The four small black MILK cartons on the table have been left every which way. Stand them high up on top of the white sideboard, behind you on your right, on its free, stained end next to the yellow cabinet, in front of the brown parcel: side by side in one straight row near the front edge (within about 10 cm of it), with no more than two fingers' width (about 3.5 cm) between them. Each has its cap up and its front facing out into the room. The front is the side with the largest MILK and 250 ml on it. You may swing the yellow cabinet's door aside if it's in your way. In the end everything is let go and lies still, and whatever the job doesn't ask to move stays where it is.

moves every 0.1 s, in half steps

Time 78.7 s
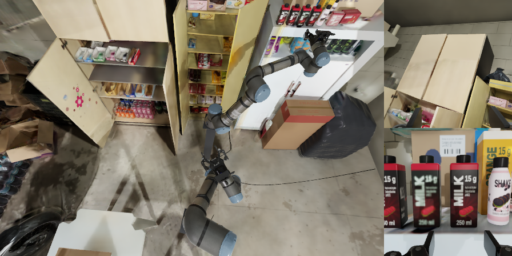C560 R717705570509501600600500491061 L525738359450459576586466538079

done
